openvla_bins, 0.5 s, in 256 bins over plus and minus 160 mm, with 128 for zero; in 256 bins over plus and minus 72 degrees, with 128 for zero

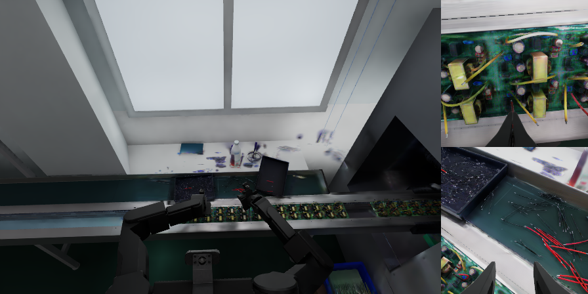R 111 260 1197, -49 -11 86, 81 -43 40, 33. L -94 369 1191, 7 66 75, 100 -2 -8, 0. Camera 1141, -2 -70 -72

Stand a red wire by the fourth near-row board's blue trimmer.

128 128 128 128 128 128 86 129 130 129 128 128 128 0
